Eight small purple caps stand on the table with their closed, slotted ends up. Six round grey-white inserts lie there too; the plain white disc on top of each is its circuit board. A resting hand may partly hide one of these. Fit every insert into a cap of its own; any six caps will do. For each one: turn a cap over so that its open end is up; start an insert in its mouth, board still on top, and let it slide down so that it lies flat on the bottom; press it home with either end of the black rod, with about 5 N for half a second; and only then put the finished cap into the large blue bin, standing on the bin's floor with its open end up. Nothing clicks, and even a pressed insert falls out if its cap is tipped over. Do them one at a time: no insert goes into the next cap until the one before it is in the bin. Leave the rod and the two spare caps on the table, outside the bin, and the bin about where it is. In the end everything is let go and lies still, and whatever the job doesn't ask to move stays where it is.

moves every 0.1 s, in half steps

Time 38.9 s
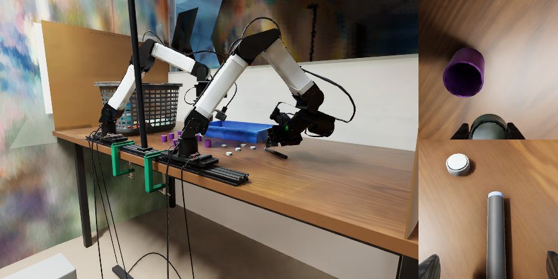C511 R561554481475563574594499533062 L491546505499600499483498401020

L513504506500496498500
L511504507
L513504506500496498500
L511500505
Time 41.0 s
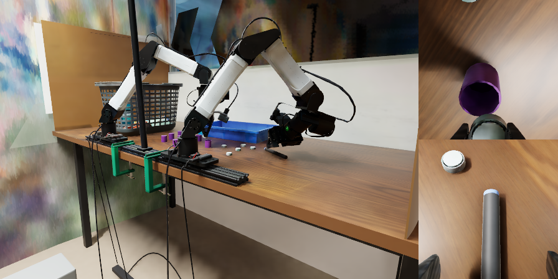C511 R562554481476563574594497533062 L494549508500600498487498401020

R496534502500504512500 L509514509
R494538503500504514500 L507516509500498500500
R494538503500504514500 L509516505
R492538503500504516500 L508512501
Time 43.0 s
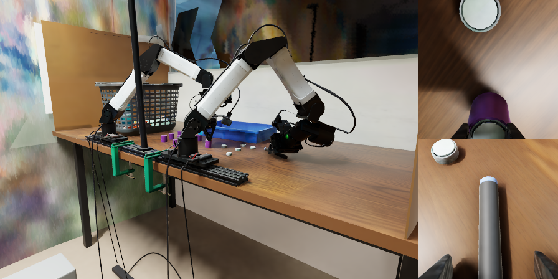C511 R562560482474560575595503530047 L498553509503600498488498401020

R498504496496498500490 L496504500
R498504496496498500490 L494504501
R498504496496498500490 L494504501
R496504497498500500490 L494504501
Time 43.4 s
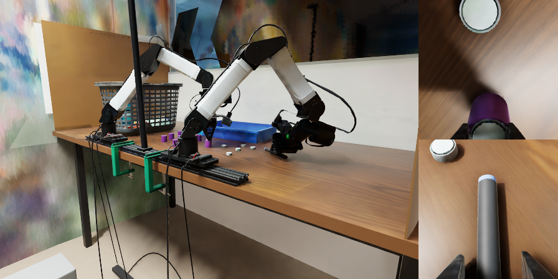C511 R563560481474561575595503530030 L498553509503600498488498401020

R496504497498500500490 L494504501
R494502497498500500490 L494504501
R494502499498500500490 L494504501
R494502499498500500490 L494504501
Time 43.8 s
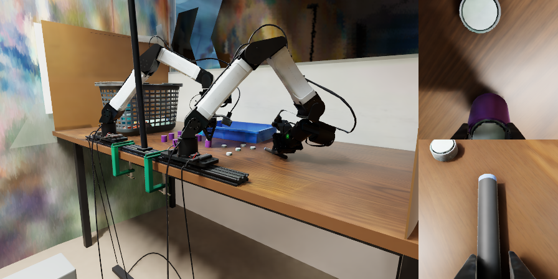C511 R563560481474561575595503530017 L498553509503600498488498401020

R496502499498500502492 L494504501
R496502499500500502493 L496504500
R496500499500500500495
R496500499500500502495
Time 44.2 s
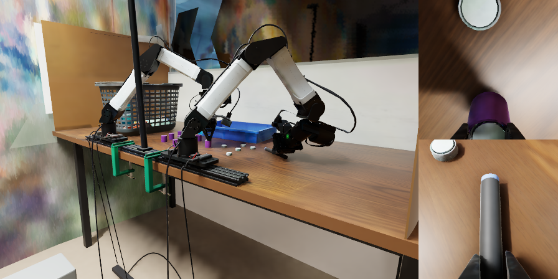C511 R563560481474561575595503530014 L497553509503600498488498401020

R496500499500500502505
R496500500
R502472502500500496490 L498500500502500500520
R510442501501500492490 L498500500502500500520
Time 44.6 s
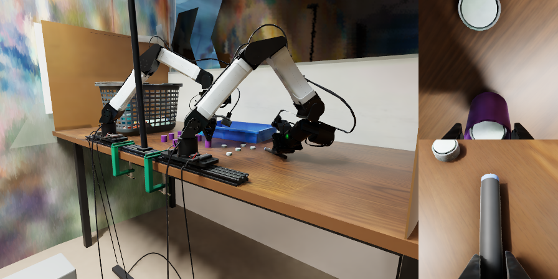C511 R561560481473562574595505530014 L497554509502600498488498401034

R514444500501500490490 L498500500502500500512
R523426505501506492490 L504494500
R524410511500514496490 L504492500
R520404516494522503490 L514464498499500494500
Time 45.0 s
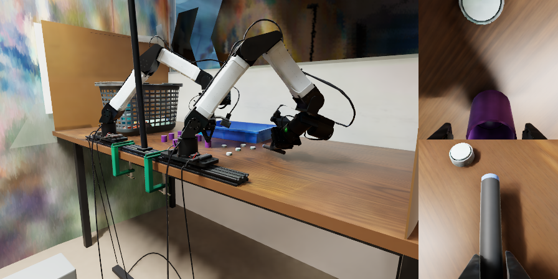C511 R560555479473565571596509528014 L496554509502600499488499401040

R516406518493528507490 L522434495499500490500
R508424517493526511490 L528424495498500486500
R491434523492528517490 L519410508498500482500
R481436527489530522490 L497400521498498484500
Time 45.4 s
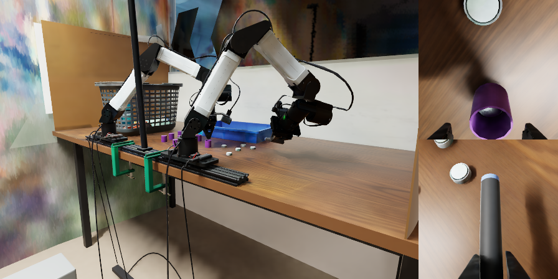C511 R559548479476570567597519514014 L497549510502600499489499401040

R489440526494524515490 L497406521498498484500
R487440528492528515490 L482418532500496482500
R477442529490532519490 L459440539500496488500
R466442534487536524490 L440458552501494490500
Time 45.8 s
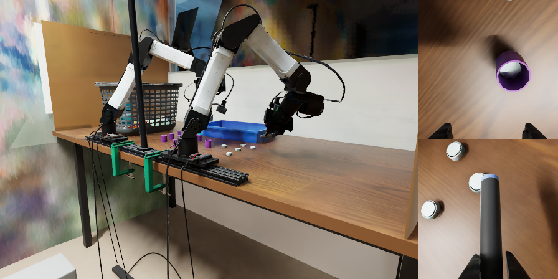C511 R554544481476574563595532498014 L491541515506600499493499400040

R466442536485538524490 L441460560502492486500
R464448537483540526490 L439464560502492482507
R462454537483540526490 L439470558502490482507
R480460531492530517490 L460472537502494486500
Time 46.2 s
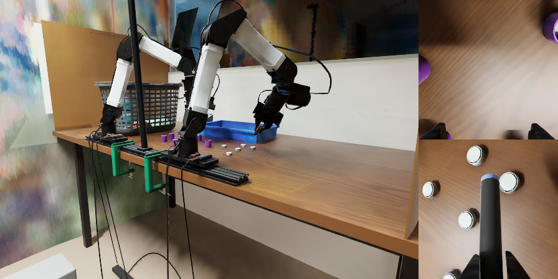C511 R546541483474578557587544479014 L482540524512599500499500400046

R480460531492532515490 L460478537502494486500
R474458532490534517490 L455484542504492483500
R480458531493526511490 L458482535502494488500
R480458533494528513490 L462478537502492486506
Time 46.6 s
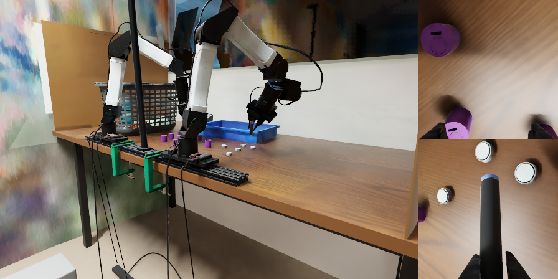C511 R540539485474582552577550460014 L474540531517599502507501400048

R472460534490532517490 L462482537504490481506
R459460539487536522490 L455484540503486479500
R457458540485540522490 L460480537503486479500
R454460538483542524490 L469478530503486479500
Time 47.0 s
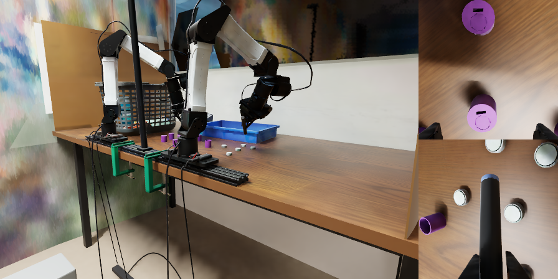C511 R533538489472585545564551443014 L467540537526597505515502401052

R452464536483544526490 L475480525503486479500
R452466536481544529490 L480482521503484479500
R450466536481544529490 L482482520503484479500
R450466536483544528490 L486484516502484482500
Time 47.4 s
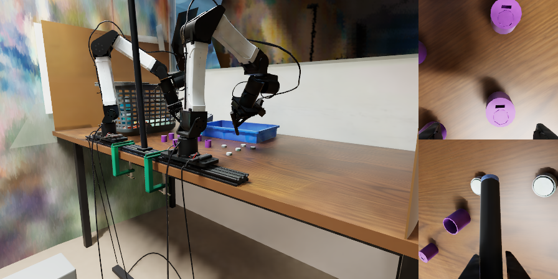C511 R524537492468587538543549424014 L464540541534594509523501403052

R450464536483544526490 L486484516502484484500
R448464537483544528490 L488484514502486486500
R448464537483542528490 L488484514502488486500
R448464539483542528490 L490484513502492488500
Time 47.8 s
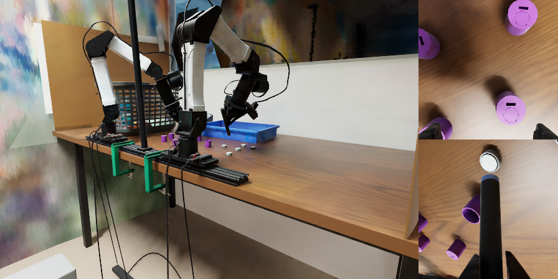C511 R515536495462587532520541411014 L461540542538592512529501404052

R449462541485542526490 L490484513501494490500
R449460543485542526490 L493486511501496492500
R447458541485544528490 L499486504501498494500
R445458543487542528490 L502486500501500494500
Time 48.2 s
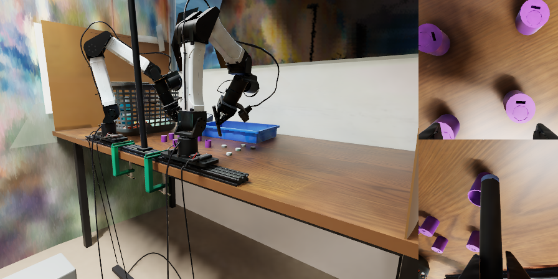C511 R506536498457586526497527404014 L460540544539591513532500405052

R443456547489542528490 L502484500501500494500
R459456539499532520490 L502486500501500494500
R463460539499530520490 L502486500501500494500
R464466537500528520490 L502488500
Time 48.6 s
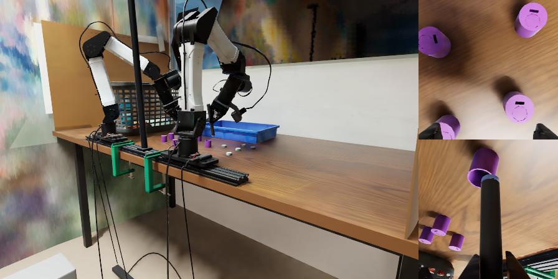C511 R499535500453585524479516403014 L460538544541590514532500405052

R462470537500524520490 L502494500
R470476532500522520490
R479482529502520520490
R485488528504514518490
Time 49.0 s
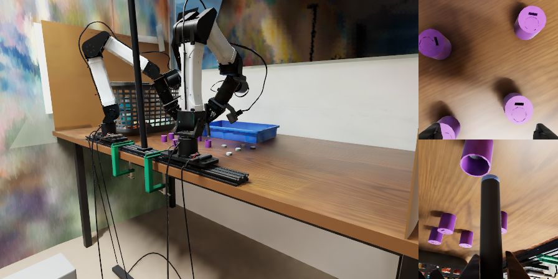C511 R496535502450583524467508406014 L460538544541590514532500405052

R487492528506508513490
R491494527507504511490
R491494527507500509490
R491496527509500509490
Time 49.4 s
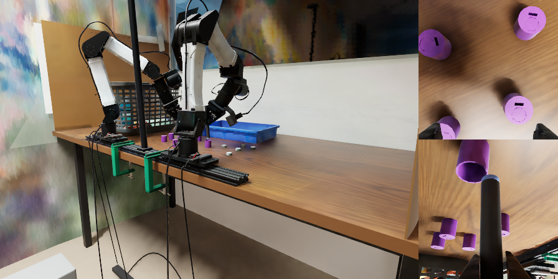C511 R496537502448582523464504407014 L460538544541590514532500405052

R491490527511498509490
R491484523511498507490
R491480523513498506490
R491478525513498506490
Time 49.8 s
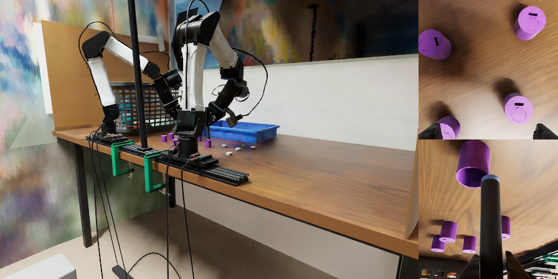C511 R496538502448582523464503407014 L461538544541590514532500405052

R491480523513498506490
R491480525513498506490
R493480521511498505490
R496484519510498503490
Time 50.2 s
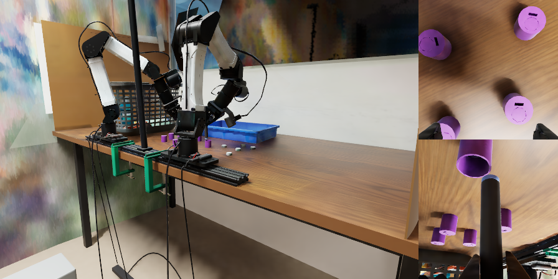C511 R494537504445580524464504407014 L461538544541590514532500405052

R502486516508500499490
R505490511506500499490
R505492507
R502496504
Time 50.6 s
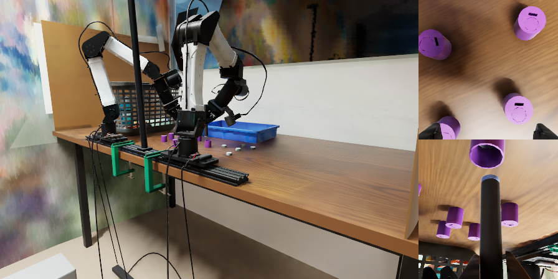C511 R494536505445579527464507407014 L461538544541590514532500405052

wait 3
R508506499
R512510499498504500490
R516512498
R514510498
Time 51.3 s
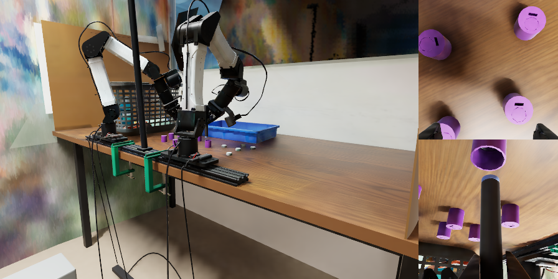C511 R495536506445579527464506407014 L461538544541590514532500405052

R512514499496504500490
R510518501
R510518499496504500490
R508514497
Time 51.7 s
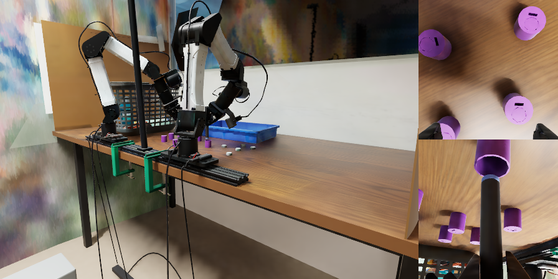C511 R495538506444579526464506407014 L461538544541590514532500405052

R507512495494502501490
R507510495
R507506495
R508504497
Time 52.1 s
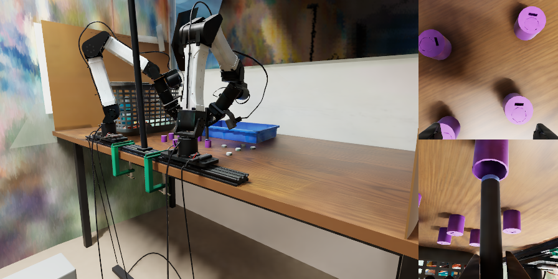C511 R495539506444579526464505407014 L461538544541590514532500405052

R508504497
R508504497
R508504497
R506504497
R504502498
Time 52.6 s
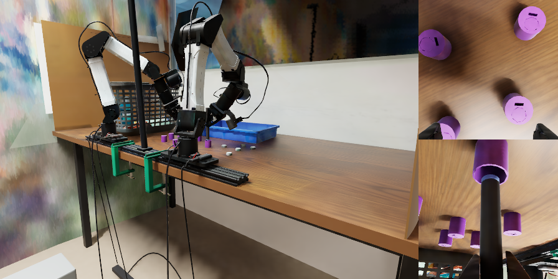C511 R496539506444579525463504407014 L461538544541590514532500405052

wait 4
R500502500
R502506500500502502490
R502510500
R500512500497502504490
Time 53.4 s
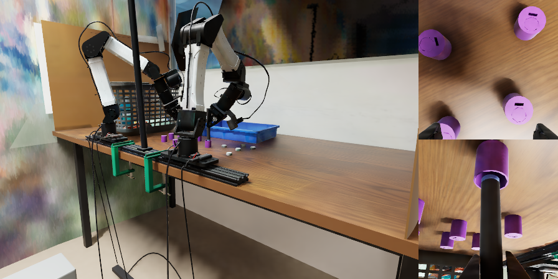C511 R497540506445579525463504407014 L461538544541590514532500405052

R498518498495500505490
R498520500495500505490
R498520502
R499520504497500504490
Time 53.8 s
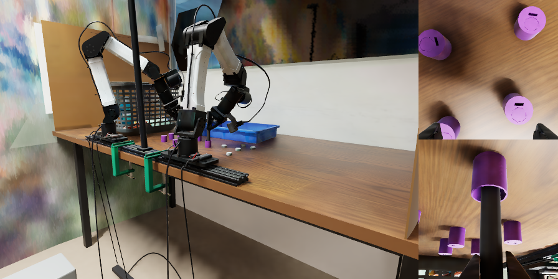C511 R497543506443579524463501407014 L461538544541590514532500405052

R500522500495500505490
R500522498495502505490
R500516500
R502522498495502505490
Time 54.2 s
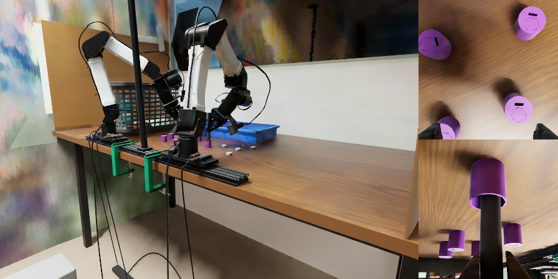C511 R497544506442578523462499408014 L461538544541590514532500405052

R502526498495502505490
R501530496492500503490
R500530496494498501490
R501532494494498499490
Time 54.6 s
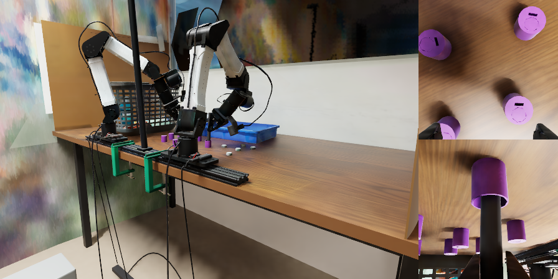C511 R498544506440576524459497409014 L461538544541590514532500405052

R501532494494496499490
R501532494494496497490
R501532494494496497490
R499532494494496497490
R501532494494496497490
R499532492494496497490
R499532494494494497490
R499532492493494495490
R501532492493494495490
R501532492493494495490
R499532492493494495490
R501532492493494495490
R501532492493494495490
R493516493497492492490
R487500494501490490490
R487490494503490490490
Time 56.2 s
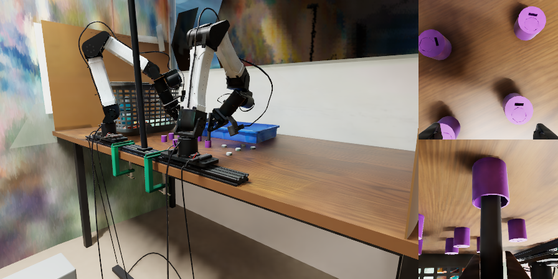C511 R498544507440576524459497409014 L461538544541590514532500405052

R489478491504492487490
R489466489507494489490
R487458492511494489490
R482452488511494491490
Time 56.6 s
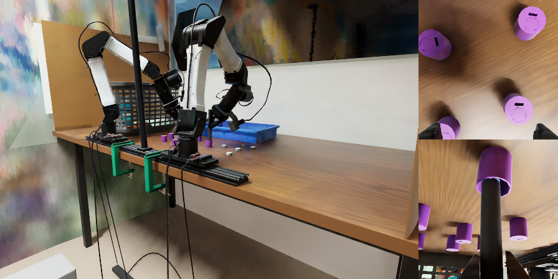C511 R499541507444579526460502408014 L461538544541590514532500405052

R480450486511494493490
R486448484511490489490
R492448483510486485490
R509462477513478476490
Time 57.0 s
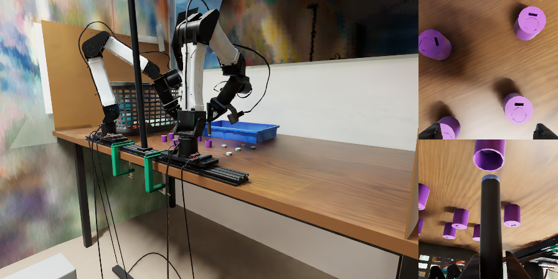C511 R498533504448581528464509407014 L461538544542590514532500405052

R527474472516472468490
R533488462518468464490
R539498457517466460490
R536506453517464460490
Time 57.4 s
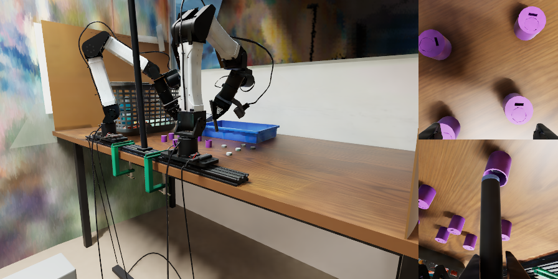C511 R504531500459586530479522405014 L461538544542590514532500405052

R532516450515462460490
R532522448513462460490
R532522448515460458490
R532522448515460458490
